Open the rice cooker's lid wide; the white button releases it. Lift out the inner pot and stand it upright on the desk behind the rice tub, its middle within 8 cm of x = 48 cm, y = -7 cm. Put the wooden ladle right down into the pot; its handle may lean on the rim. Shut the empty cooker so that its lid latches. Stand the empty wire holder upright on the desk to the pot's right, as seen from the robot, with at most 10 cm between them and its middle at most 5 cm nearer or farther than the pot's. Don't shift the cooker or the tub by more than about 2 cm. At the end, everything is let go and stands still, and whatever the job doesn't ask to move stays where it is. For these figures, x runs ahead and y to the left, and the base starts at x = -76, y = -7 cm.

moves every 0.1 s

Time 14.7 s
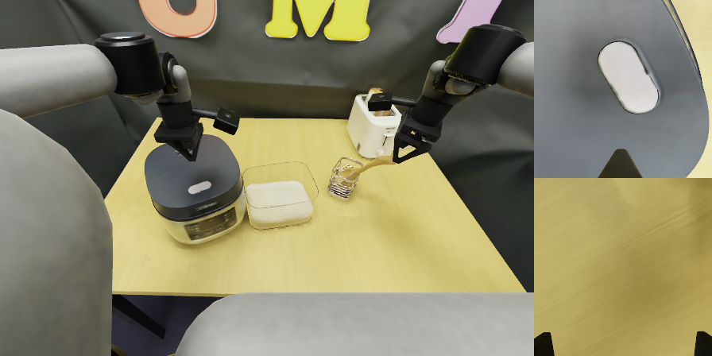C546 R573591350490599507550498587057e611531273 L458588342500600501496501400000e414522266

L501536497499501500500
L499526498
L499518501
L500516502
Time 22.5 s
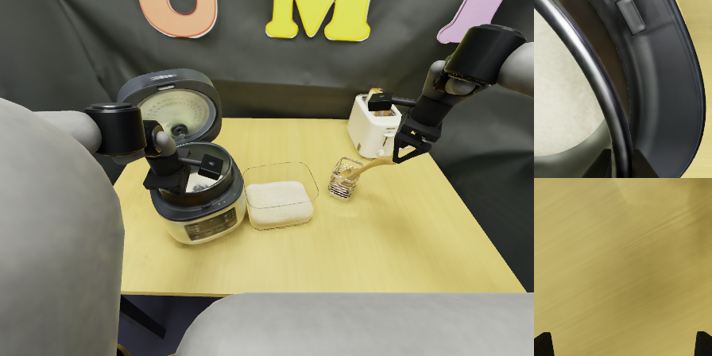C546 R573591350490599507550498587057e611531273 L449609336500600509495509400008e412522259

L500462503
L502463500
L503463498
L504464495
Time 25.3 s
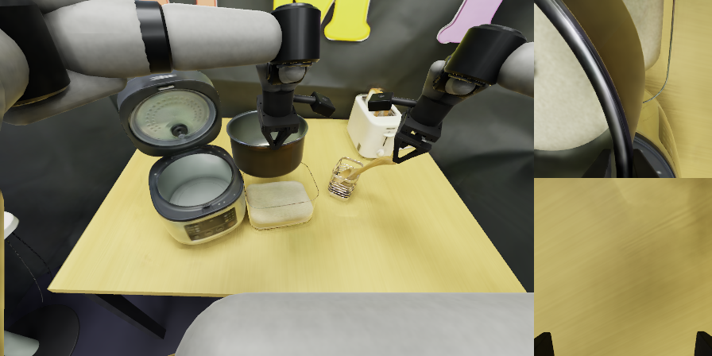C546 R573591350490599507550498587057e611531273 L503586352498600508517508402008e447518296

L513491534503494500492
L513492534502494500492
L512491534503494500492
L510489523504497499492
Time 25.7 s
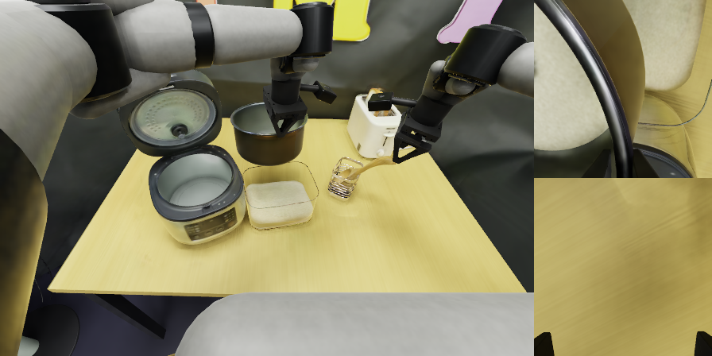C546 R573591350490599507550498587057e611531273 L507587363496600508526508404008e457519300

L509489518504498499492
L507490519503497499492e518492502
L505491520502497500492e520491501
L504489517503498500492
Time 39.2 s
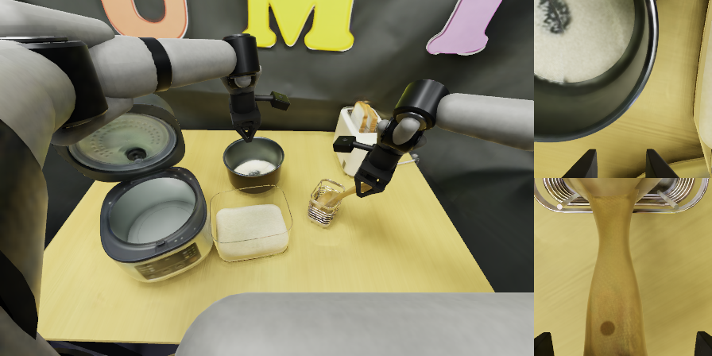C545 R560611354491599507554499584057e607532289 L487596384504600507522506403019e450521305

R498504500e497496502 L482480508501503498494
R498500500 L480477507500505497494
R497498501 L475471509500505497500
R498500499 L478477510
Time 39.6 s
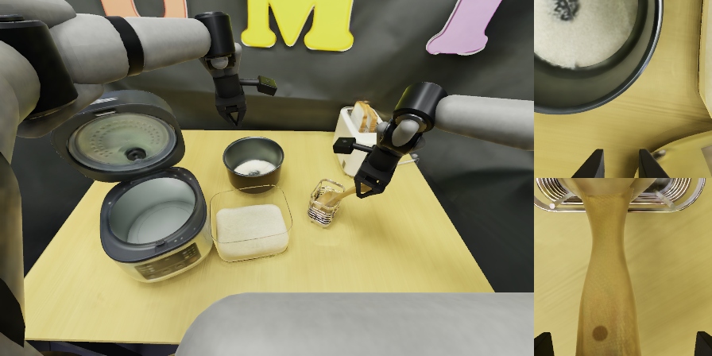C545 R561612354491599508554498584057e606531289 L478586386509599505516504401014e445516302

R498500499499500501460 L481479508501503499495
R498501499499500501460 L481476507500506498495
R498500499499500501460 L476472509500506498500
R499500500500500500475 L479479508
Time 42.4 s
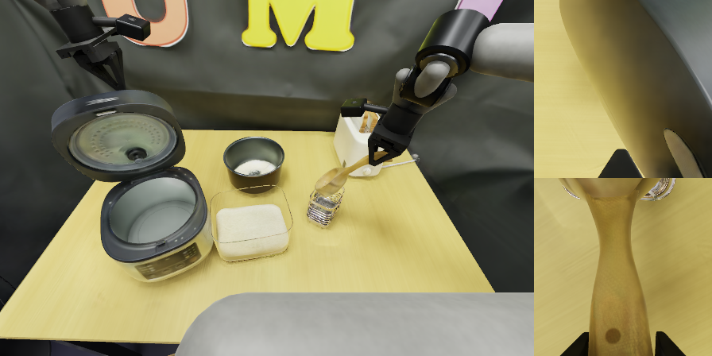C545 R559587354490599508553498585025e605514285 L426555369517599500501500400000e428501278

R502488500
R503489500
R503491499
R503491499
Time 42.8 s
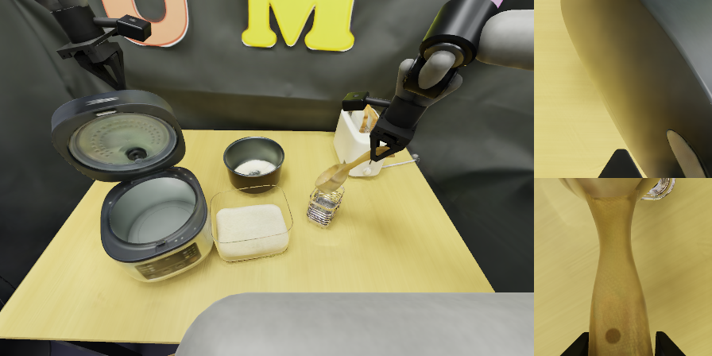C545 R559584353490599508553499585025e604512284 L426555369517599500500500400000e429501278

R503491500e496487496 Le506496502
R502492500e495487496 Le507495502
R501494501 L501497501
R500496501 L502497501
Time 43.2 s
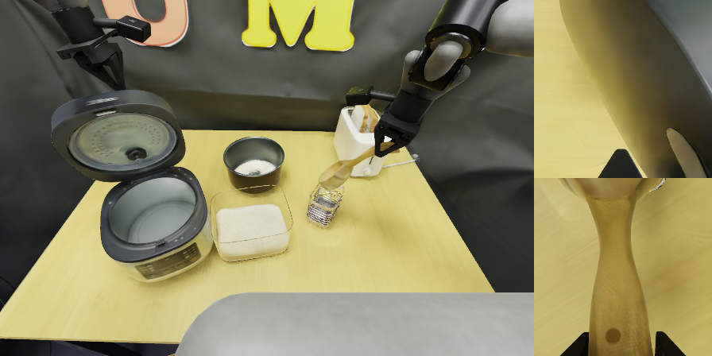C545 R561581353491599508554498584025e604509283 L426555369516599500501500400000e430500278

hold
hold
hold
hold
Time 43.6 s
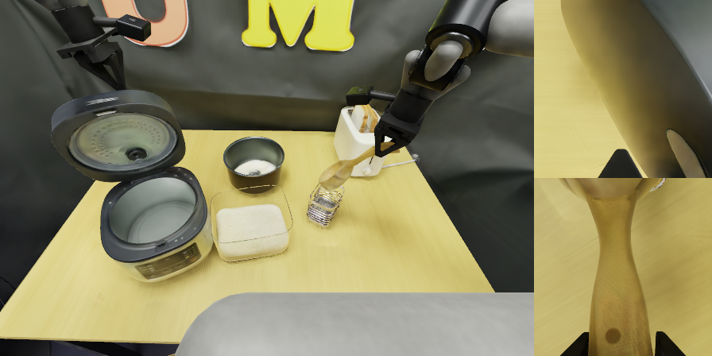C545 R561581353491599508554498584025e604509283 L426555369517599500500500400000e430500278

hold
hold
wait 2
R488501509501501502490
R475501517502502504490
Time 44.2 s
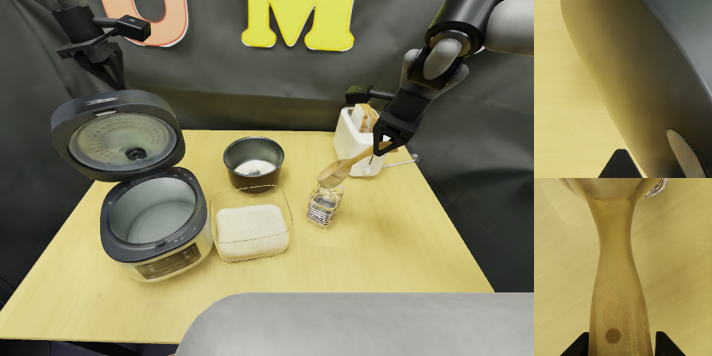C545 R558581355489599509556499583025e603509284 L426555369517599500500500400000e430500278

R467501523504501505490
R479503512502500503490
R482503512502502502490
R476501518503503503490
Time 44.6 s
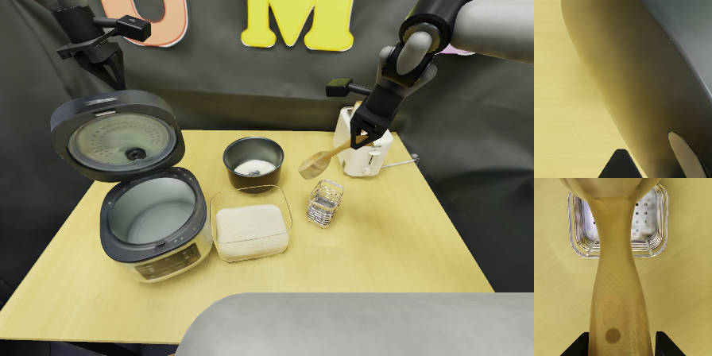C545 R549582362484598513557499582025e599514291 L426555369517599500500500400000e430500278

R471501524504503504490e482508520
R477503511e486501512
R479501513502500502490
R475498519504502503490
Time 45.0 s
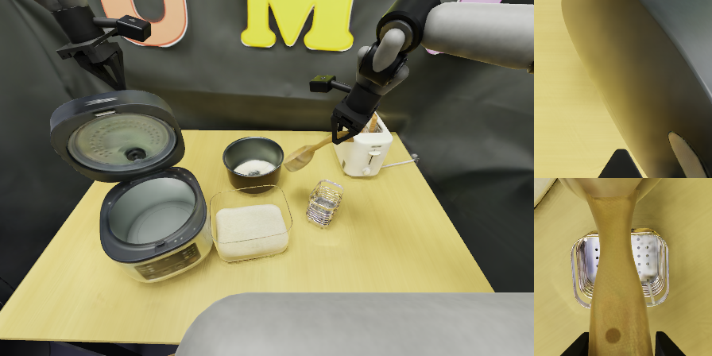C545 R540583368480597516560499580025e593517297 L426555369517599500500500400000e430500278

R470499524505503504490
R477502512502500503490
R479503512501501502490
R475501518503502503490
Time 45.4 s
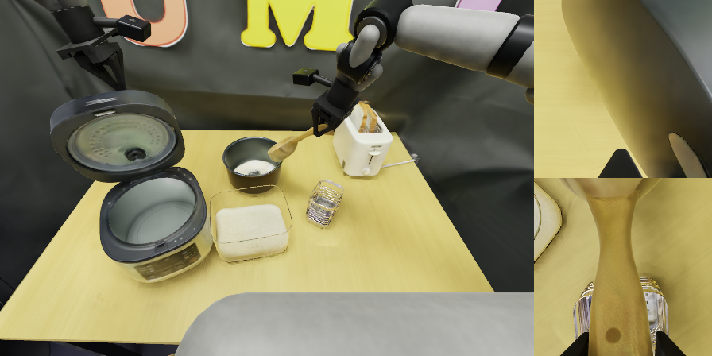C545 R530583375476595520562499579025e587520303 L426555369517599500500500400000e430500278

R471501523504503504490e478507514
R476502511502500503490e484502508
R478503512503501503490
R475504518504502504490
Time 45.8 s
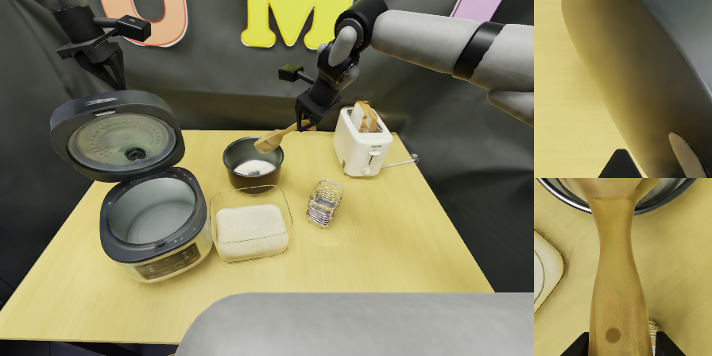C545 R521584382472593524564499577025e581523307 L426555369517599500500500400000e430500278

R476505520504503504490
R477518511502500503490
R484528510
R494522505
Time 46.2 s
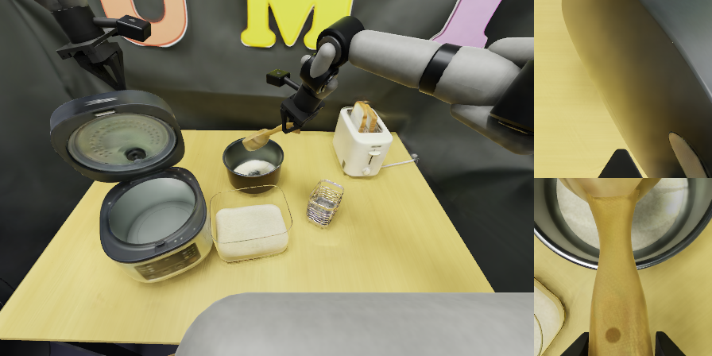C545 R513591386468591526565501576025e575529310 L426555369517599500500500400000e430500278

R498524501
R500530501
R500530501
R501535498
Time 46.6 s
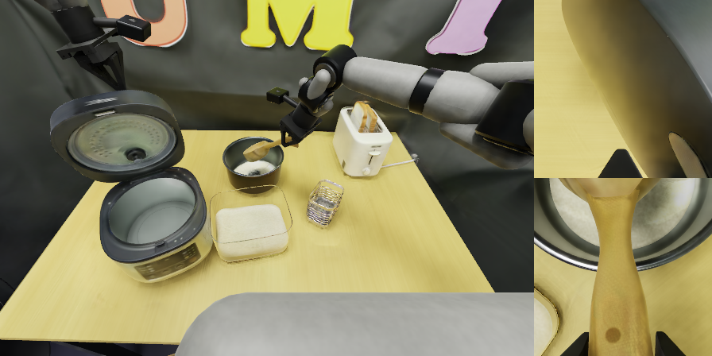C545 R513602386468591526565501576025e574535311 L426555369517599500500500400000e430500278

R500534501
R500526501
R500525500
R500527501
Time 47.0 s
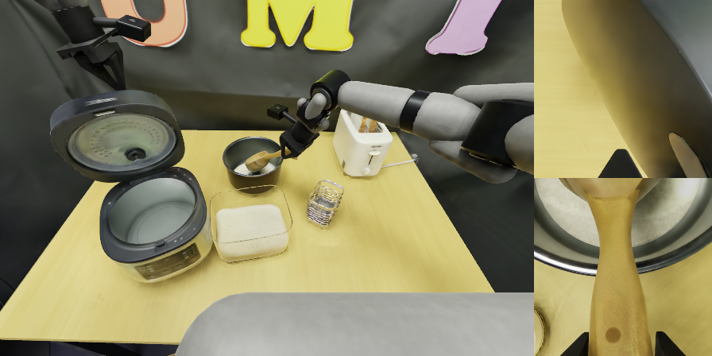C545 R513613387468591527565500576025e573540311 L426555369517599500500500400000e430500278

R499523500e497518500
R499519498e498515499
R498513499
R497509500
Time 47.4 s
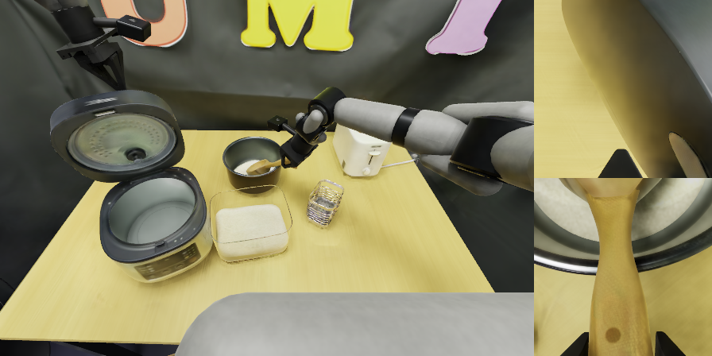C545 R514620386469591526565500576025e572545311 L426555369517599500500500400000e430500278

R498505501
R499503500
R499501500501500500527
R499501501501500500527
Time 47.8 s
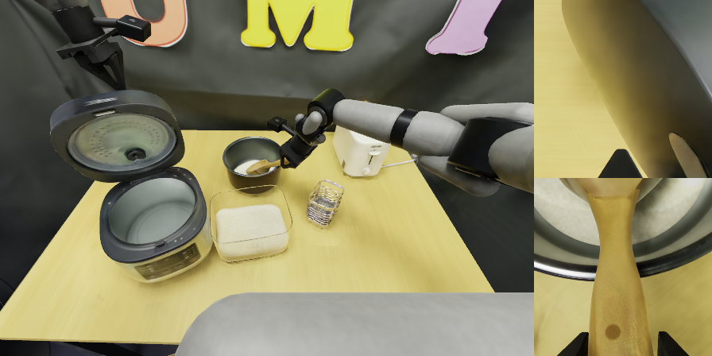C545 R513621387469591527565500576036e572545311 L426555369517599500500500400000e430500278

R500501500500500500524
R500500500500500500506
hold
hold
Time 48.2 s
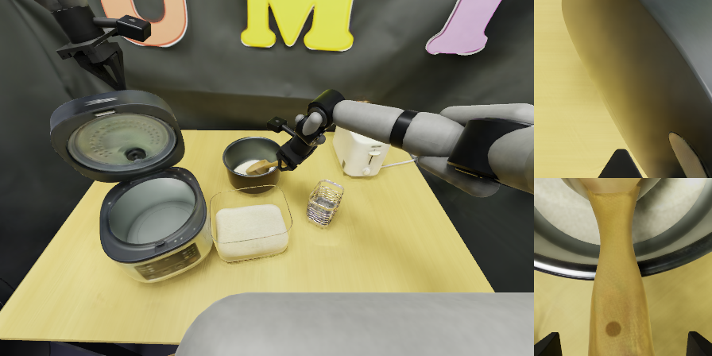C545 R513622387469591527565500576050e572545311 L426555369517599500500500400000e430500278

hold
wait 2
R506484496
R511468491
R516458491
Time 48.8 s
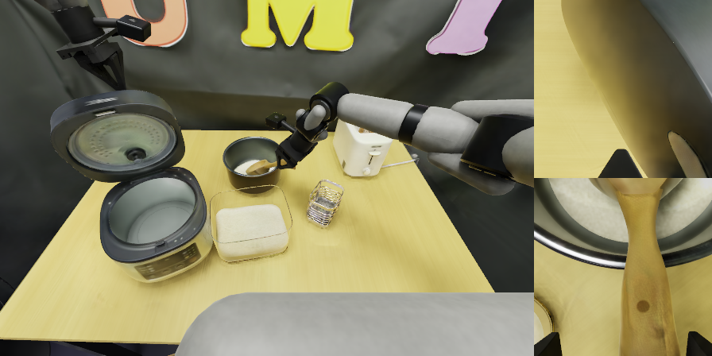C545 R513614383467591526563501577050e576543310 L426555369517599500500500400000e430500278

R522458494
R514476496
R506492499
R503500500
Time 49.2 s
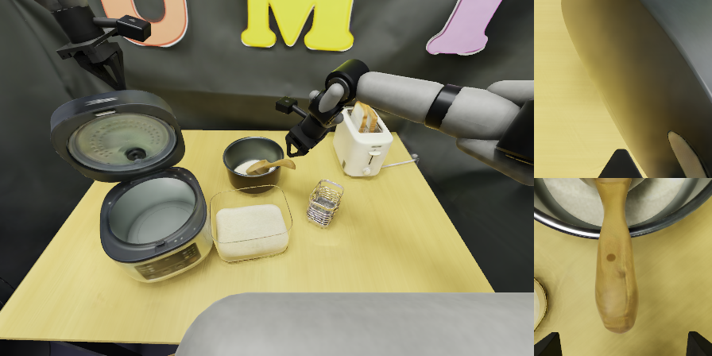C545 R518605383468591528565499576050e581538308 L426555369517599500500500400000e430500278

hold
hold
hold
hold
R508499490497499496500 L504506487
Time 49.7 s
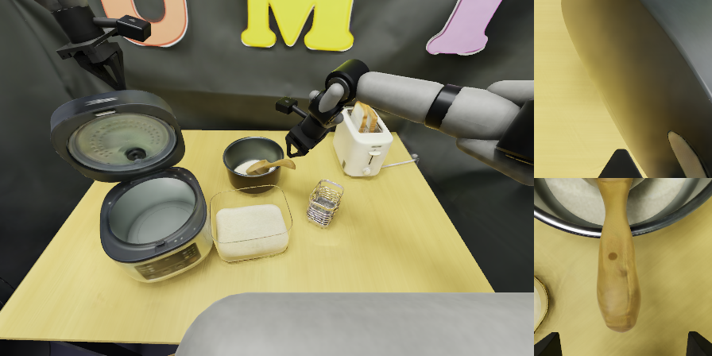C545 R518605383468591527565499576050e581538308 L426555369517599500500500400000e430500278

R517499481494499492500 L509512474
R515497482495498492500 L507510474500500499500
R518495484496498492493 L505508475
R519496479494497492493 L508514471
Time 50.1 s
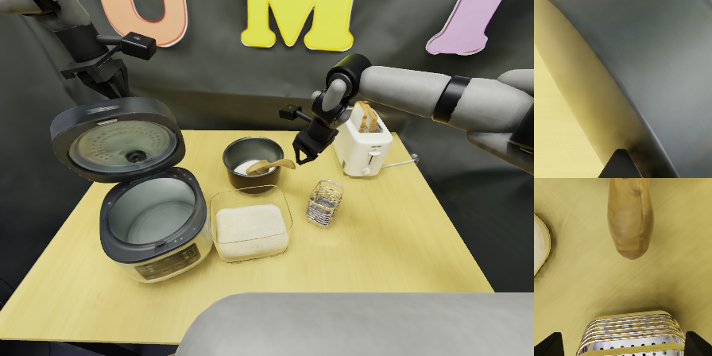C545 R525605374480596518563498578046e583534307 L431560359517599502499502400000e427497268

R516497481494498493495 L509515473
R516497481494498493500 L508518476
R517497478493497492500 L509522475
R514497480494497493500 L508521476
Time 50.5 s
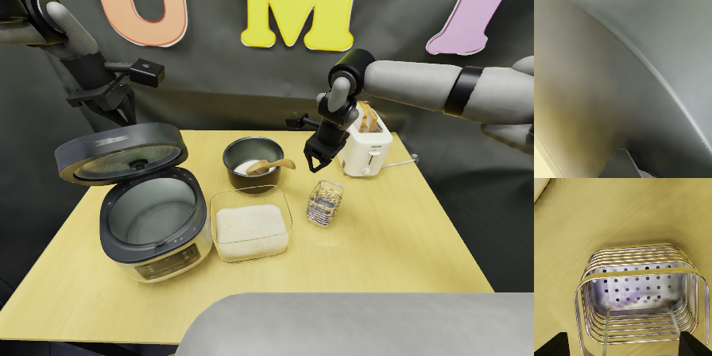C545 R533604366491599509561498580044e584529306 L435567349517599501499502400000e425496260

R515496482495498493492e499479496 L508522478
R517496478493498492492e497476495 L509524480
R515495483494498494495 L509523482
R509495495498500497500 L507526484
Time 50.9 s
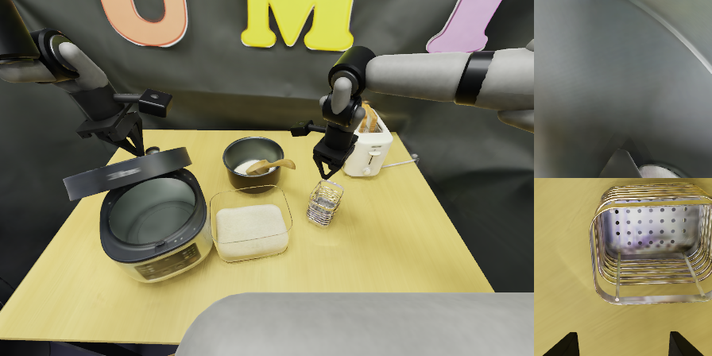C545 R538603359500600501558499581036e583522305 L438576342518598502500502400000e423497255

R503498498 L507530484
Re495488498 L507529485
Re494485498 L505531487
R501497504 L503532490
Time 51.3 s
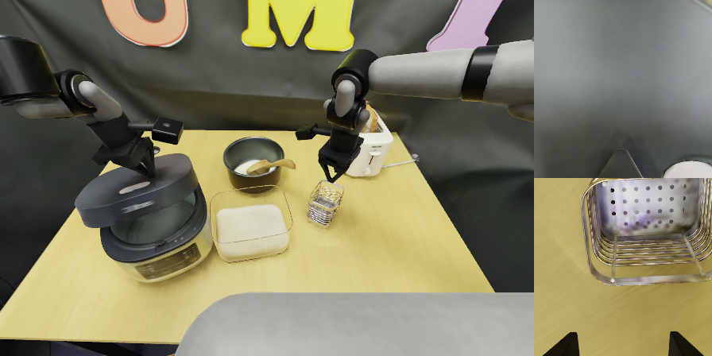C545 R541604358502600500559499580036e583520304 L442587338519598502500502400000e423498255

R495496504 L502530489
L501527491
L500523496
Re495488498 L500522496
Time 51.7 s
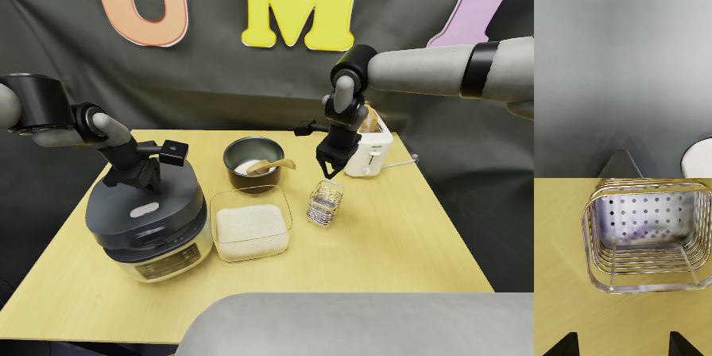C545 R540603359501600501559498581036e582519304 L442596335519598502500502400000e422501257

Re494487498 L500517496
R500498500 L499513498
R499498501 L499512498
L499514498
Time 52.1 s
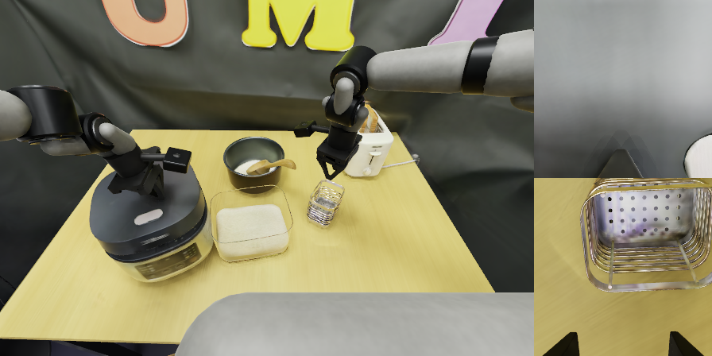C545 R540603359502600501559498581036e581517304 L443599335519598502500502400000e422502258

L499512498
L499513497
Re496492498 L499515497
Re496492498 L499516497
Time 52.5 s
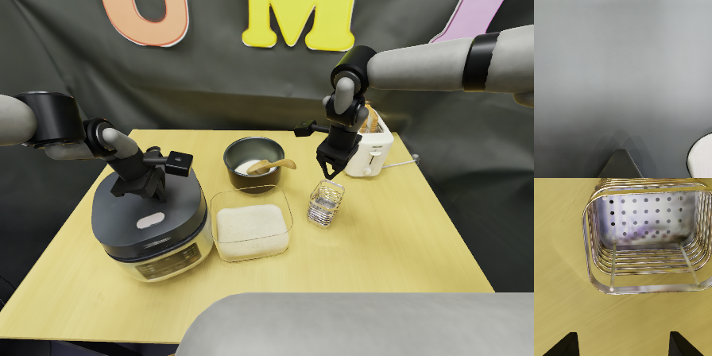C545 R540604358501600501559499581036e580515303 L443602334519598502500502400000e421502259

L498514497
L498510497
L498507498
L498507498
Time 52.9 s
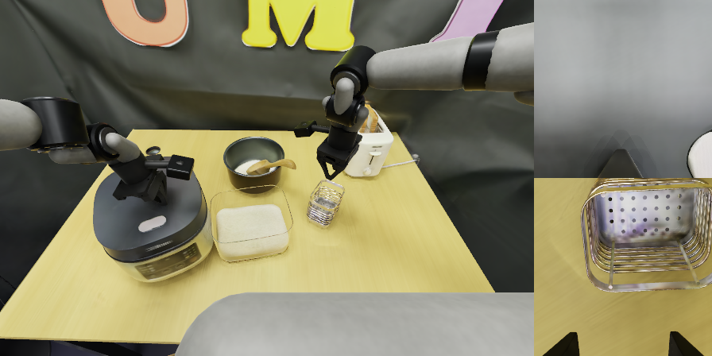C545 R540603359502600501559498581036e580515303 L443603334519598501500501400000e421503260

L498506498
L498506498
L498506498
L498507498
L498506498
L498506498
L498506498
L498506498
L498506498
L498507498
L498508498
L498509498
L498509498
L498509498
L498509498
L497509498
L497509498
L498509498
L497509498
L497509498
L498509498
L497509498
L497509498
L497509498
L497509498
R497514496500499500500 L498496498
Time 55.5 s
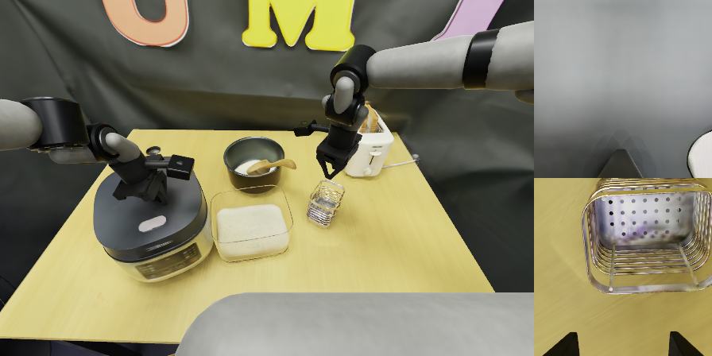C545 R539603359501600501559498581036e580515303 L443603334519598502500502400000e421502260

R494528492500497500500 L498484498
R494532490 L497478498
R494533489499498500500 L498471500500500501540
R492529491500497500500 L499472500500500501540
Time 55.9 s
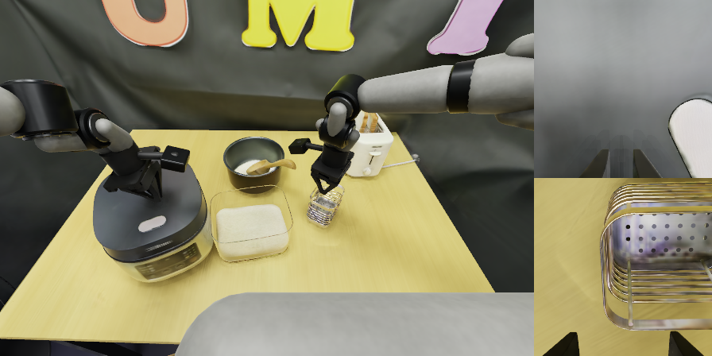C545 R537615355500600500556500583036e579521305 L442596333518598500499500400019e422500256

R493526492 L500473502500500500533
R497519495 L500482500500500500513
R500508499 L500486499500500500540
R502502501 L500486499499500500540
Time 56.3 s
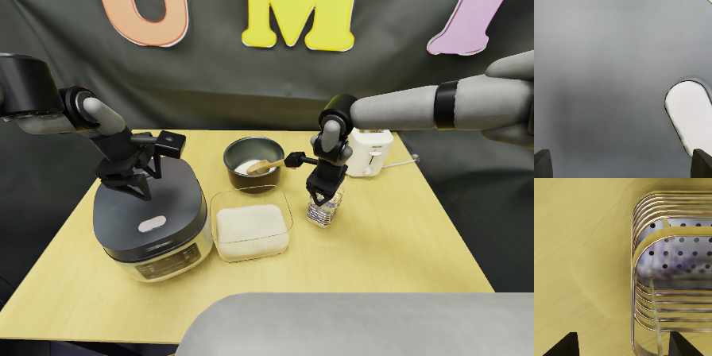C545 R535622352500600499555501584036e579525306 L442589334517598500499500400066e422498253

R501500502 L500485500500500500533
R501500502 L500487501500499500514
R502500503 L500490499500499500505
L501491499
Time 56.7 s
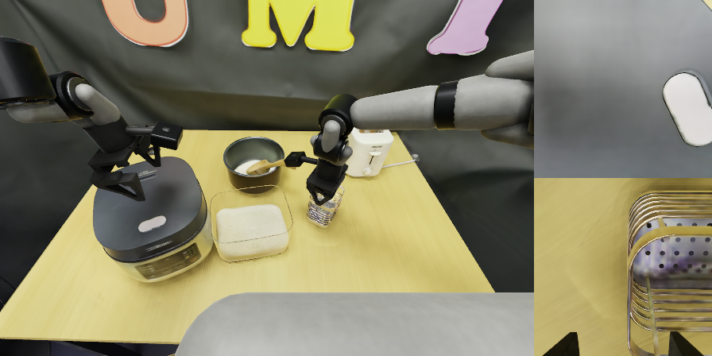C545 R535622353501600500555500584036e579525306 L442585334517598501499501400088e423498251

L501491499
L501491500
L501491500
L500494499
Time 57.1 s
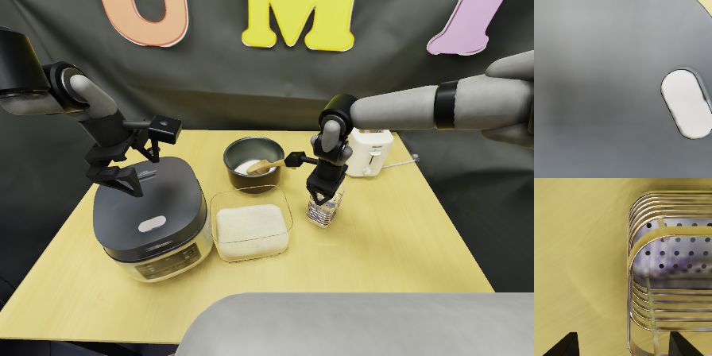C545 R535622353501600500555500584036e579525306 L442581334517599501499501400088e423497250

L500497499
hold
hold
hold
hold
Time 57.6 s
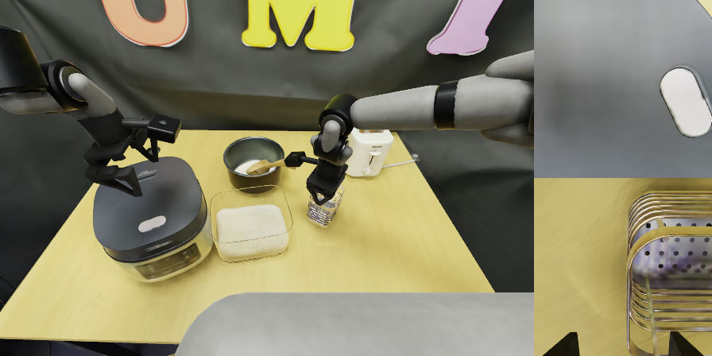C545 R535622353501600500555500584036e579526306 L442581334517599501499501400088e423497250

hold
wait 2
R500511500
R500522501501500501500
R499525498
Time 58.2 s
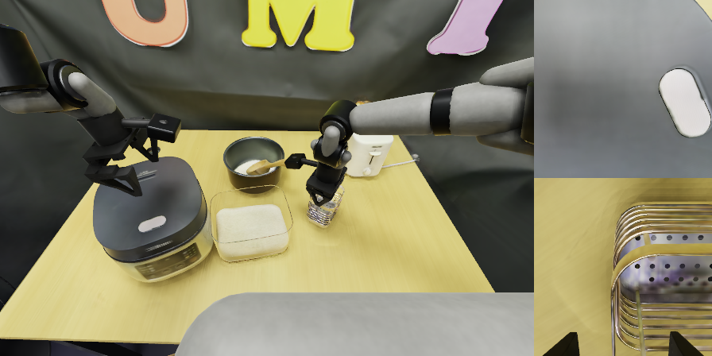C545 R536626354500600502555499583036e578528307 L442581334517598501500501400088e423497250

R499522495
R499511497
R499504498
R499501498499500499464
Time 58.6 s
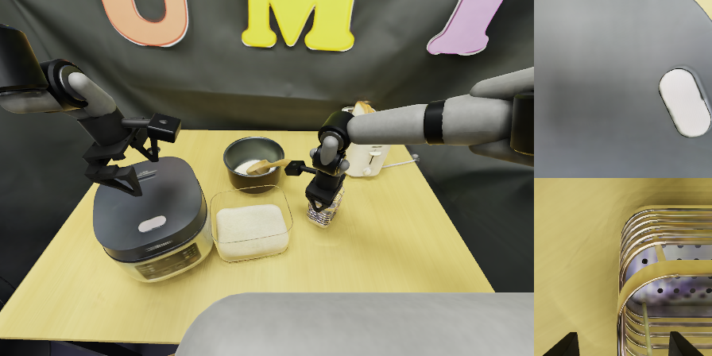C545 R536630354500600501555499583036e578531307 L442581334517598501500501400088e423497250

R499501499499500500464
R499501498500500500479
R500501498
R500501498
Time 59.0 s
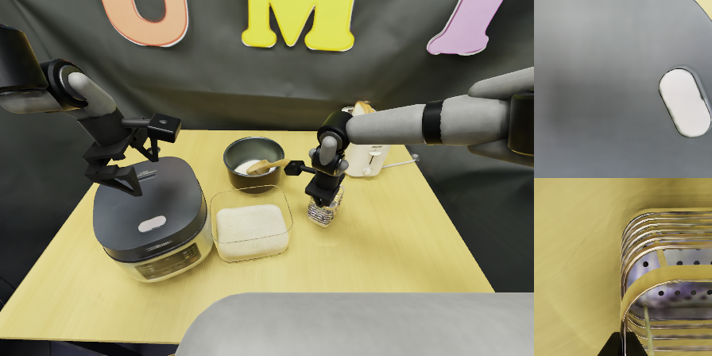C545 R536630354500600502555498583002e578531307 L442581334517598501500501400088e423497250

hold
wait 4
R500490499
R500480499
R498473500
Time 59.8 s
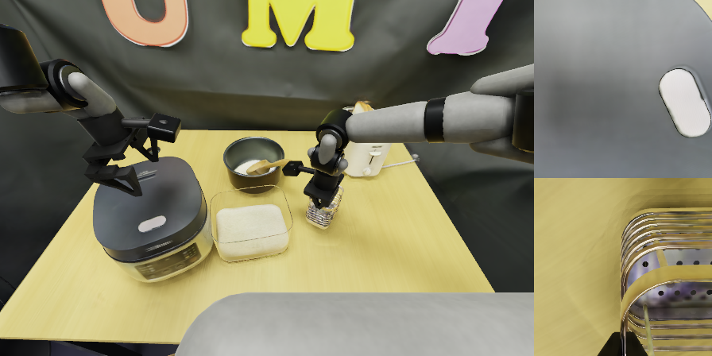C545 R534627352500600500554500584002e578529307 L442581334517598501500501400088e423497250

R502470505
R501480505
R498490504
R498496501
